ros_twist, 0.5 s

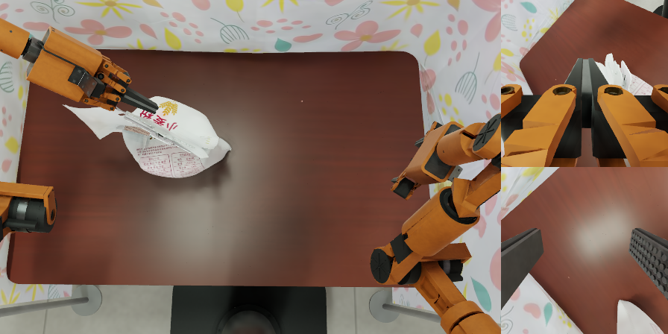R 383 -282 274, 15 -7 -99, -83 53 -17, 71. L 465 187 329, -16 -73 -66, -71 55 -43, 0. Camera 180 2 1048, 24 1 -97, 2 -100 0

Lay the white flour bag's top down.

right_twist: {linear: {x: 0.000, y: 0.000, z: 0.000}, angular: {x: 0.00, y: 0.00, z: 0.00}}
right_gripper: {position: 0.072}
left_twist: {linear: {x: 0.102, y: 0.137, z: -0.106}, angular: {x: 0.39, y: -0.11, z: 0.08}}
left_gripper: {position: 0.000}
